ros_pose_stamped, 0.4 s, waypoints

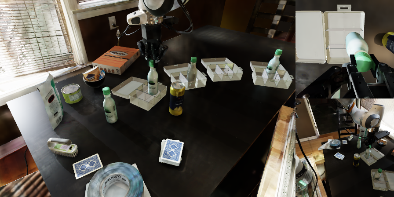R 608 -75 197, 0 -1 -100, -100 -1 0, 28. Camera 195 495 546, 49 -63 -60, -80 -60 -3
pose: {position: {x: 0.6080, y: -0.0748, z: 0.1972}, orientation: {x: 0.711, y: -0.704, z: 0.003, w: 0.001}}
gripper: {position: 0.0277}

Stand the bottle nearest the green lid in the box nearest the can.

pose: {position: {x: 0.6051, y: -0.0745, z: 0.1881}, orientation: {x: 0.710, y: -0.704, z: 0.001, w: 0.002}}
gripper: {position: 0.0000}
